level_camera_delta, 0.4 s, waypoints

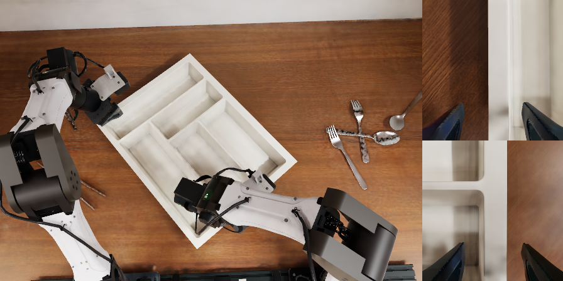R 76 850 169, 32 91 26, 65 -1 -76, 52. L -267 840 428, 31 91 28, 64 2 -77, 53. Camera 898, 0 93 37, 100 0 0

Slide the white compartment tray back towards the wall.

R500500500500500500500 L502507493498500499499
